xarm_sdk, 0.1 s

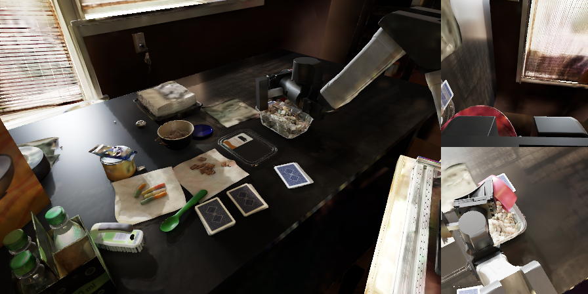R 272 492 186, 64 77 -3, -4 7 100, 7. Camera -493 193 480, 65 49 -59, 58 -81 -4
arm.set_servo_cartesian([272.0, 491.8, 185.9, 91.5, 4.6, 140.6])
arm.set_gripper_position(85)

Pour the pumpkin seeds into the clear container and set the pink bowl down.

arm.set_servo_cartesian([252.2, 497.2, 184.2, 91.2, 20.8, 139.5])
arm.set_gripper_position(0)
